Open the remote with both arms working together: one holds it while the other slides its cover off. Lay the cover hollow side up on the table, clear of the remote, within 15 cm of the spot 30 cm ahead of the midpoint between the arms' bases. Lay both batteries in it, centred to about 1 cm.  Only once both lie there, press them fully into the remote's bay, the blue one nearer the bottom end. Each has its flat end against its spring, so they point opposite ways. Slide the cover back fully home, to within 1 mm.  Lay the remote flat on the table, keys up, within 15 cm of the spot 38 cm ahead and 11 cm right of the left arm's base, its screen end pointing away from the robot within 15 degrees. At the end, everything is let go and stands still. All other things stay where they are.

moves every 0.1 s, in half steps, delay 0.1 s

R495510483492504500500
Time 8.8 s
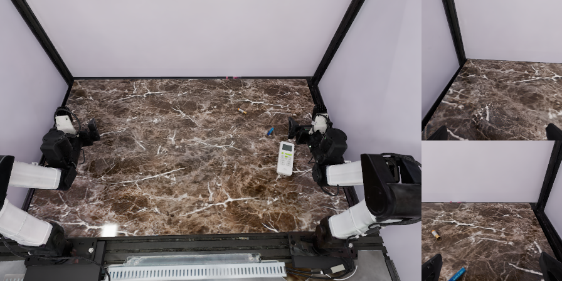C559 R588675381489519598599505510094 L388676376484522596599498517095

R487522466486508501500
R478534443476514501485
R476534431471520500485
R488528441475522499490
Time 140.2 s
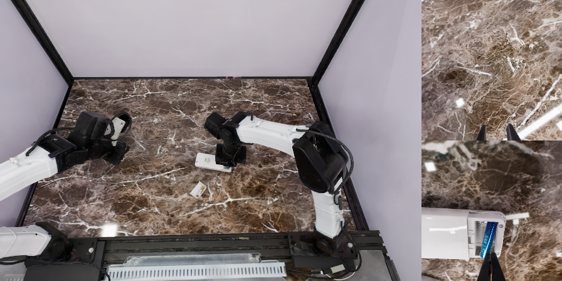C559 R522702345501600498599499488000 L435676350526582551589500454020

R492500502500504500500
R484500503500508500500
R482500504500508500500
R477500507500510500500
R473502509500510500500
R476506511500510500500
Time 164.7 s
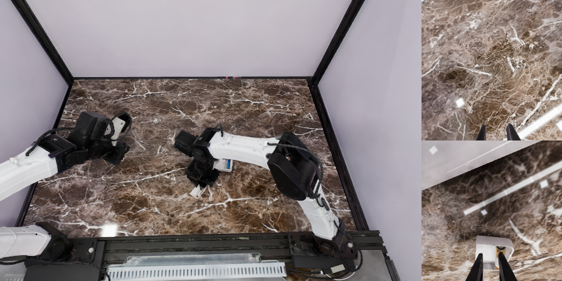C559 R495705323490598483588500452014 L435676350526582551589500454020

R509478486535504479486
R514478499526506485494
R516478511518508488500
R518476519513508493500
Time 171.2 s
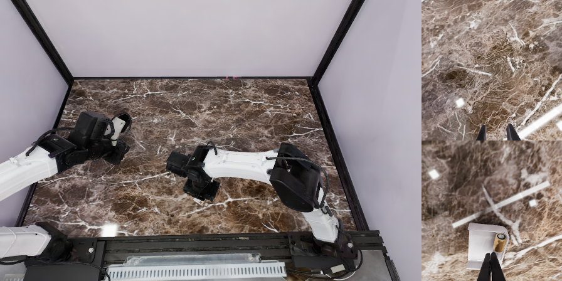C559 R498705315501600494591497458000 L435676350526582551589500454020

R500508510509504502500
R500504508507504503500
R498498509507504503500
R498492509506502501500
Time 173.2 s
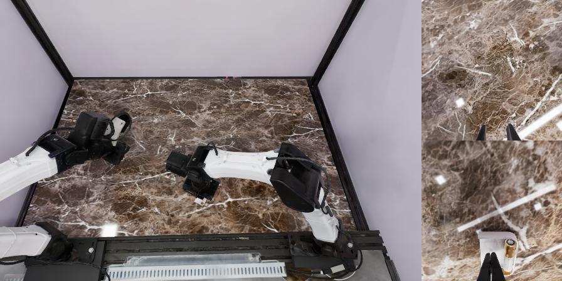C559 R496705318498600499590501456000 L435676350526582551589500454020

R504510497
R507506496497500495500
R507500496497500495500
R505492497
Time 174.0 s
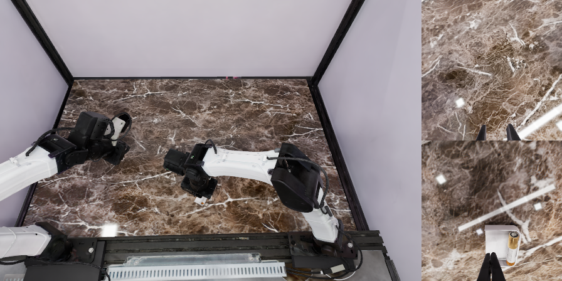C559 R496703318499600497590500456000 L435676350526582551589500454020

R505496517474506511500
R506502521472506512500
R504506518474504511500
R500510510474500511514
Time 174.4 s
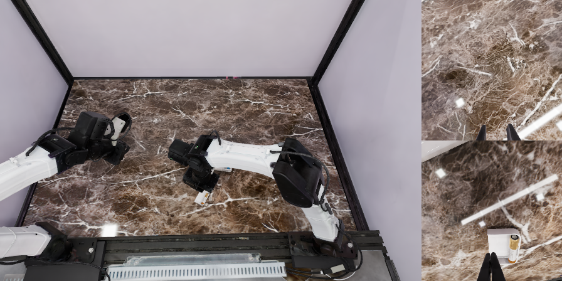C559 R497702322494599489587500452000 L435676350526582551589500454020

R499512506474500511514
R499510506474500511513
R501508506480500510500
R500504502485498507500
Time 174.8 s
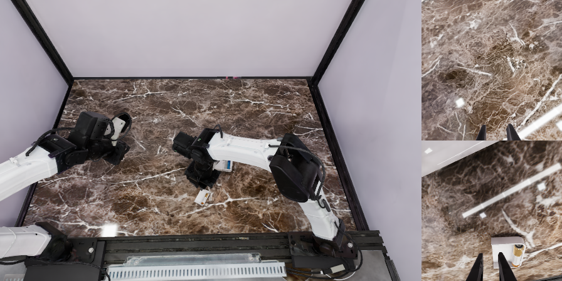C559 R496703324490597480587499450013 L435676350526582551589500454020

R502502498489498506500
R501502496491498504500
R501502496493498504500
R502502498493498504500
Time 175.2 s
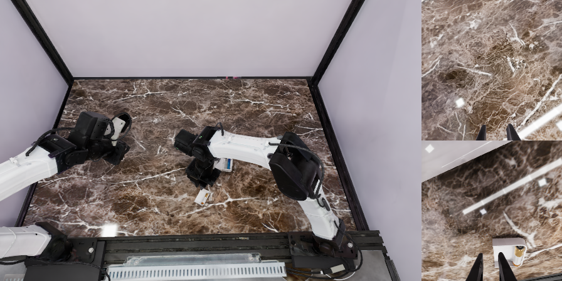C559 R496703323488597478587499450013 L435676350526582551589500454020

R502504500495498503500
R504504499
R504504499
R502502498
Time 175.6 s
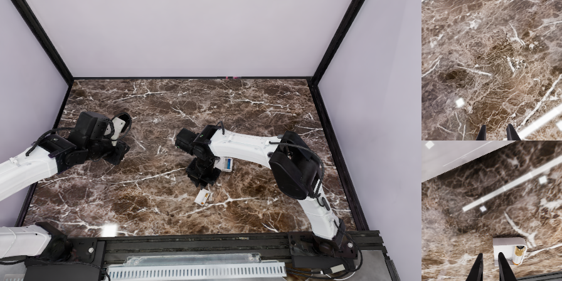C559 R496703324487596476587499451013 L435676350526582551589500454020

R502504498
R502504498
R504504499
R504504499
R502504498
R502502500
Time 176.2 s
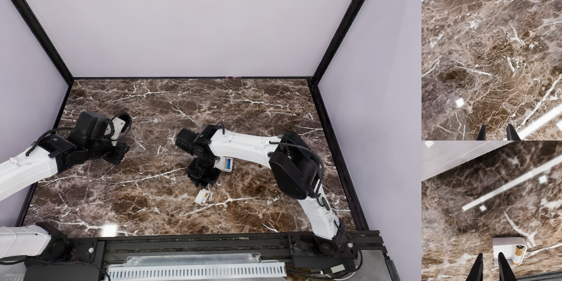C559 R496703323487596475587499451013 L435676350526582551589500454020

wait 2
R508496488500498498500
R515492481
R517486474500496500500
R509478484
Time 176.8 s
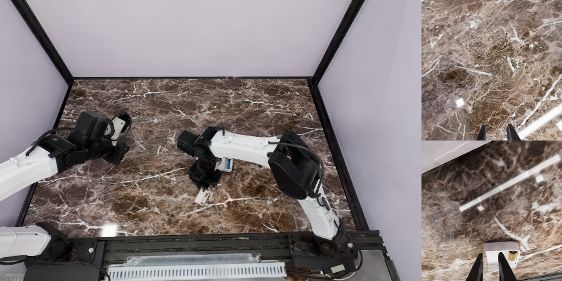C559 R500706321491596473587494451014 L435676350526582551589500454020

R498464490506496509500
R490454492509494513500
R492452489508494511500
R491456487506494511500
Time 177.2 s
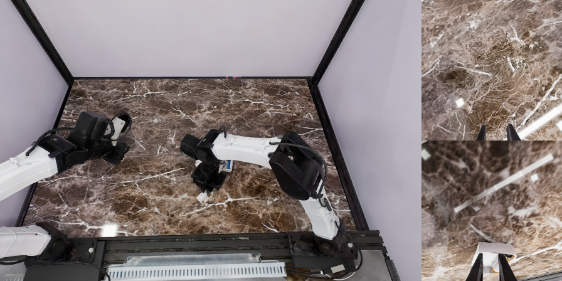C559 R502705319492596472587493452014 L435676350526582551589500454020

R493458485506494511500
R497462484506494509500
R492462489506496509500
R485464495506496511500
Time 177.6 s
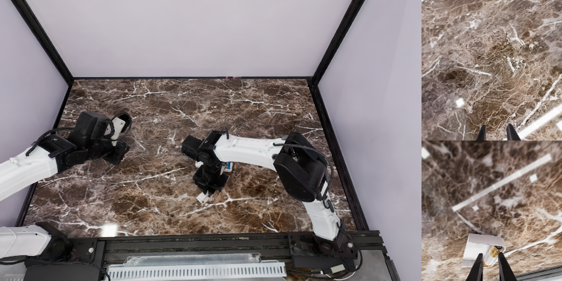C559 R504704317493596472588493453014 L435676350526582551589500454020

R485466497506496511500
R485466499506496509500
R485466499506496509500
R485466499506498511500
R486468501506498509500
R490478502505498507500
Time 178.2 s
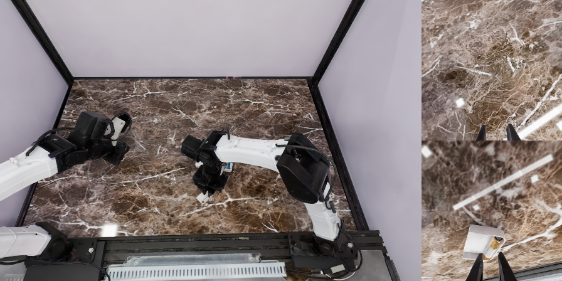C559 R502701317490596474589497454014 L435676350526582551589500454020

R494492501
R498504500
R498506502
R498506502
R500506502
R500506502
R500506502
R500506502
R500506500
R500504500
R500504500
R502506500503508495486
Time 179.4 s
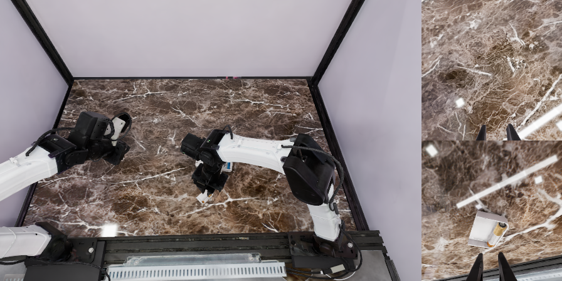C559 R502699317489596474589499455014 L435676350526582551589500454020

R502506498509514492486
R505508497516524487494
R507510495521534484500
R513510495525540481500
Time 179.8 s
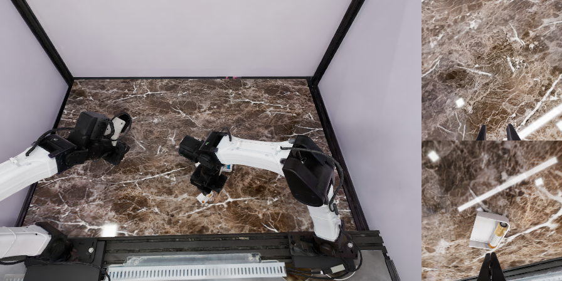C559 R501700316491598480587498450000 L435676350526582551589500454020

R515504501529544480500
R513496506529544484500
R514492509528540486500
R514494509520532490500
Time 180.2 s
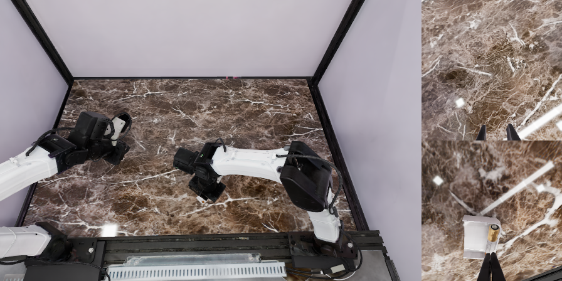C559 R501703314498600492578496437000 L435676350526582551589500454020

R513496512515522495500
R512498510510516498500
R510502508506510499500
R509502506506508499500
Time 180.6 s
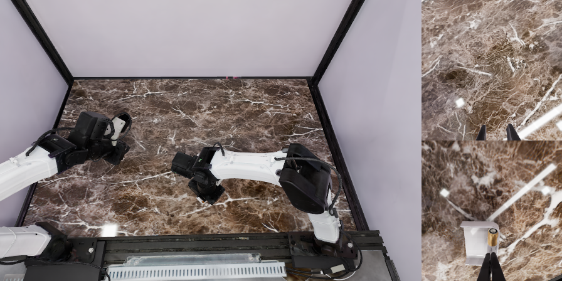C559 R502704314500600496573498432000 L435676350526582551589500454020

R507502507504506499500
R509502506504506499500
R509502504504506499500
R511502504504506497500
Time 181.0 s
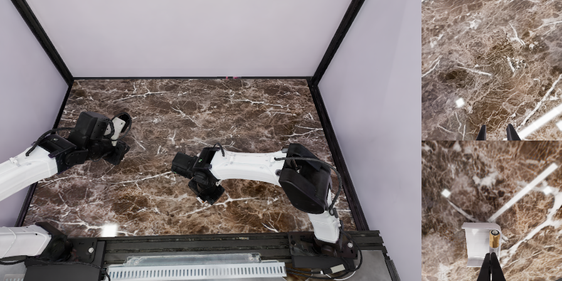C559 R501704315499600497573499432000 L435676350526582551589500454020

R511500504504506497500
R511498504504506497500
R511498504504506497500
R511498502502506498500
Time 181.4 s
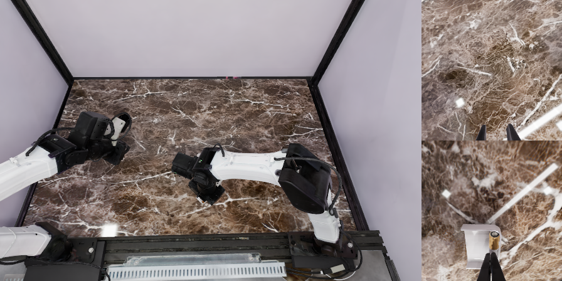C559 R502705315500600497572499431000 L435676350526582551589500454020

R507496503
R502494502
R500494502
R500494502
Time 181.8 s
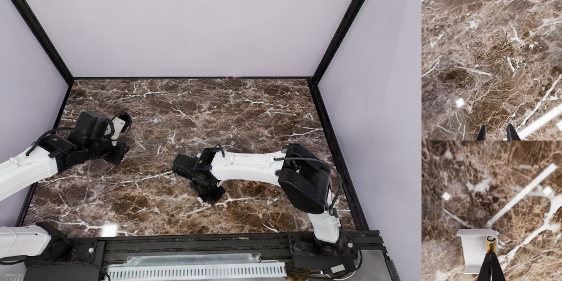C559 R502705315500600498571498429000 L435676350526582551589500454020

R500494502
R502494502
R500494500
hold
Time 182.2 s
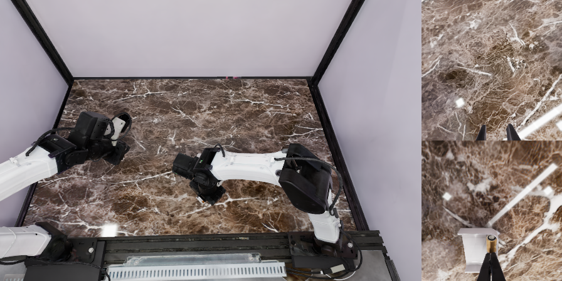C559 R502704315500600498571499429000 L435676350526582551589500454020

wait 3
R504500497
R505500497
R505498495
R507498495
R505496495
R505498497
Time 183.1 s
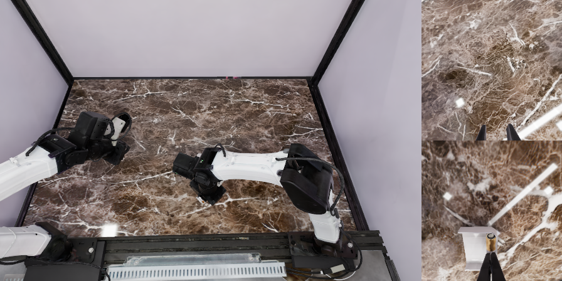C559 R503704315500600498571499429000 L435676350526582551589500454020

R504498497
R504500497
R504502497
R504504497
R502504498
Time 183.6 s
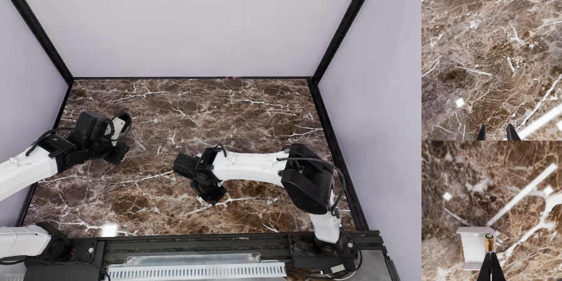C559 R503704315500600498571499429000 L435676350526582551589500454020

R500504498
R498504500
R498506500
R498506500
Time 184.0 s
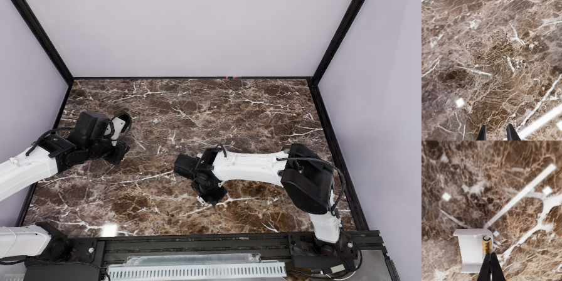C559 R504704314501600498571498429000 L435676350526582551589500454020

R496506501
R494504501
R492504502
R492504502
R492504502
R492504502
R492504502
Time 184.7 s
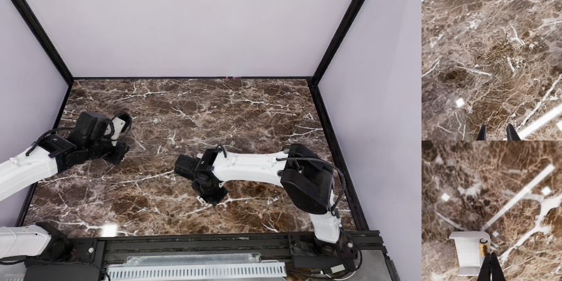C559 R504705314501600498571498429000 L435676350526582551589500454020

R494502501
R496502501
hold
hold
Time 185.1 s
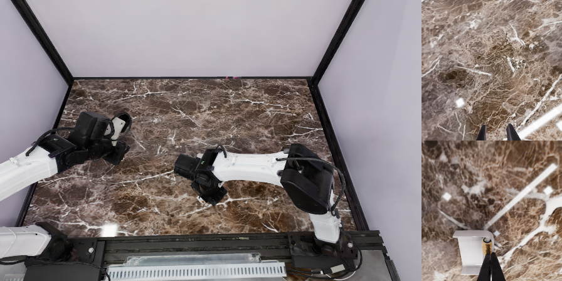C559 R503705315500600498571499429000 L435676350526582551589500454020

hold
R500502500500500500516
R500502500500500500516
R500502500500500500514
hold
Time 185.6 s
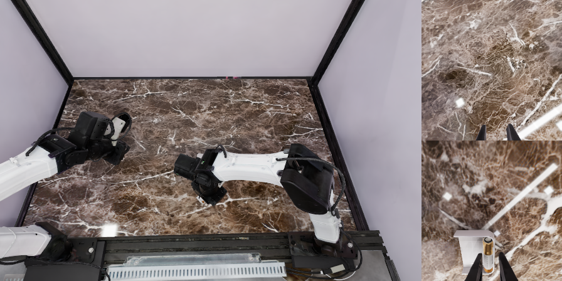C559 R503705315500600498571499429015 L435676350526582551589500454020

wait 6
R500496500
R500490500
R500484500
R500480500
R500480500
R500480500
R498480500500490500500
R498480500500482500500
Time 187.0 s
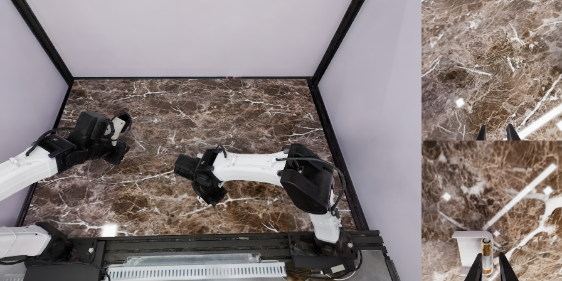C559 R504705314500600498571498429015 L435676350526582551589500454020

R496480501500468502500
R494482501500458502500
R492482502500450502485
R492482502500446502485
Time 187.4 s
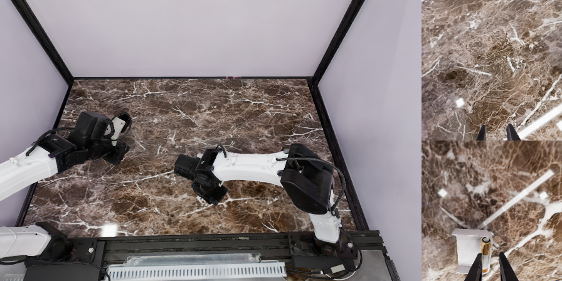C559 R504705314501600498580497440007 L435676350526582551589500454020

R490484502500444502493
R492486500500444502500
R492486500498444502500
R492486500498444502500
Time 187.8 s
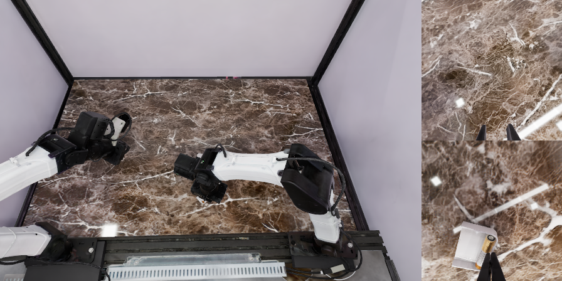C559 R504704315502600498592497460000 L435676350526582551589500454020

R490486500498448502500
R490488500498452502500
R490492500498466502500
R492496500498478502500
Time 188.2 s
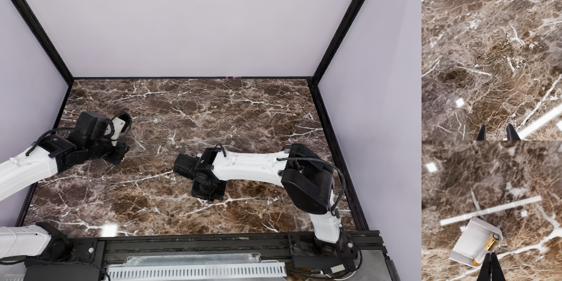C559 R504704315502600498598498480000 L435676350526582551589500454020

R494500499498486502500
R494502499498490502500
R492502500498494502500
R494502499498494502500
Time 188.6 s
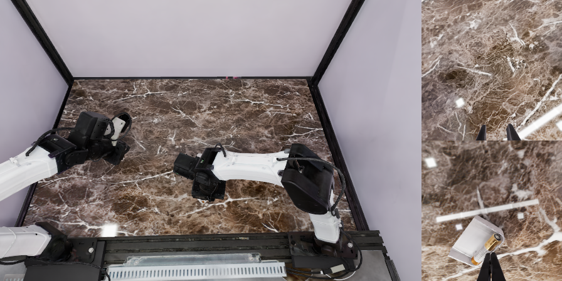C559 R504704315502600498599498484000 L435676350526582551589500454020

R494502499
R492502500
R492502500
R494502499
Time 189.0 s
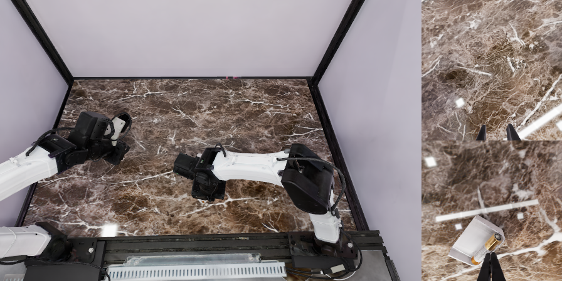C559 R504704315502600497599498485000 L435676350526582551589500454020

R494502499
R494502501
R496500501
hold
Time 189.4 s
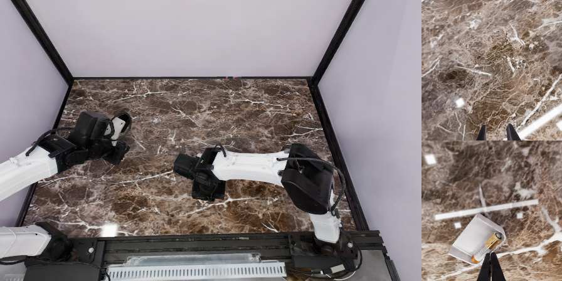C559 R504704315502600497599498486000 L435676350526582551589500454020

R496502503
R496504503
R496506503
R498510502
R498512502
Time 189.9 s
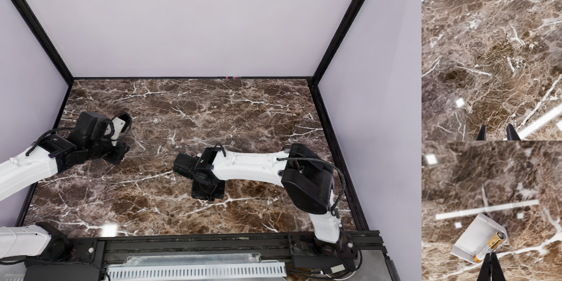C559 R504704315501600497599498486000 L435676350526582551589500454020

R498514502
R498512502
R500514502
R500512500
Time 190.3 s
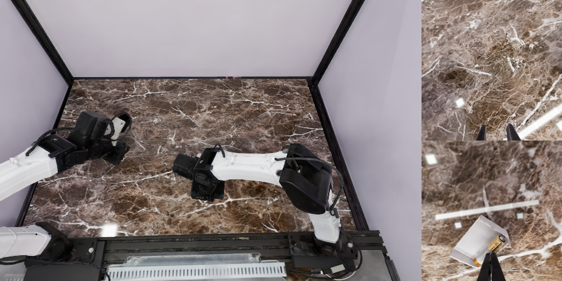C559 R503705315501600497599499486000 L435676350526582551589500454020

R502510500
R504510499
R506510499
R506510499
R506510499
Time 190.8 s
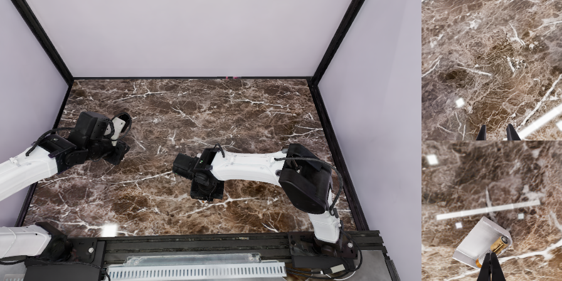C559 R503705315500600497599499486000 L435676350526582551589500454020

R506508499
R506508499
R506508499
R506508499
R506508499
R506506499
R506506499
R505506497
R505506497
R505506497
R506506499
R504506499
R502506502
R500506502
R499506504
R497506505
R493506505
R491506508
R489506508
R491506508
R491506508
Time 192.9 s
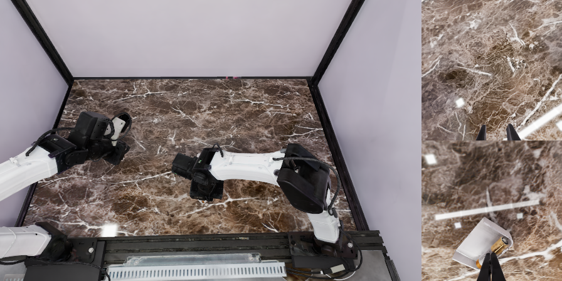C559 R503705315502600497599498487000 L435676350526582551589500454020

R491506508
R491506508
R491506508
R491506508
R491506508
R491506508
R491506508
R491506508
R491506508
R491506508
R491506508
R491506508
R491506508
R489504508
R488504511
R486504513
R486502513
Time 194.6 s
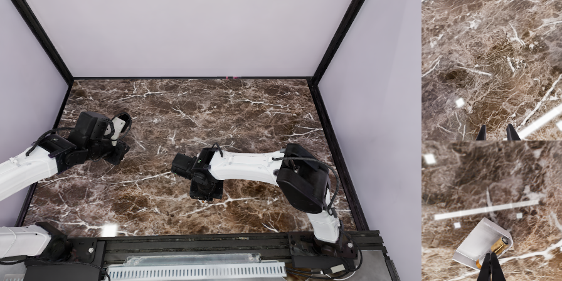C559 R503705315502600496599497487000 L435676350526582551589500454020

R486502513
R486502513
R486504513
R486504513
R486504513
R486504513
R486502513
R486502513
R486504513
R486502513
R486502513
R486502513
R486504513
R486502513
R486502513
R484504513
R483504516
R481502518
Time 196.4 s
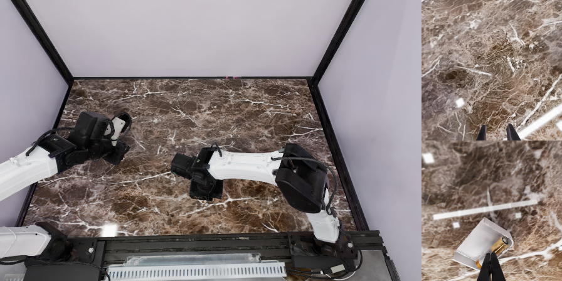C559 R503705315503600496599496487000 L435676350526582551589500454020

R479502518
R480502520
R478502521503502505500
R478504521503502505500
